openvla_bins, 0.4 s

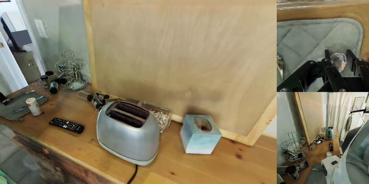R -761 56 764, 5 72 69, -89 -28 36, 33. Camera 548, 5 -82 -57

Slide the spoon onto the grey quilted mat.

124 136 123 131 128 127 0
